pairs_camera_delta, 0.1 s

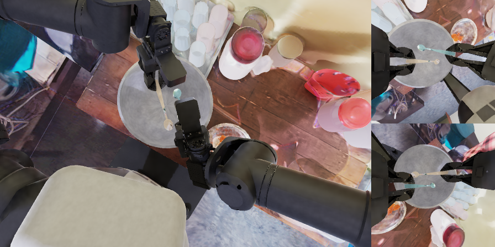R 1 -6 696, -13 -37 92, 97 -25 3, 13. L -87 -114 703, -7 44 90, -89 38 -25, 13. Camera 874, 0 -7 -100

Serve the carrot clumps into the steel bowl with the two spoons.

R: position x=-17 y=-12 z=+24 rotation rx=-0.5 ry=-0.6 rz=-0.8 grip=-13 | L: position x=-13 y=-1 z=+23 rotation rx=-0.9 ry=+1.4 rz=-1.0 grip=-13
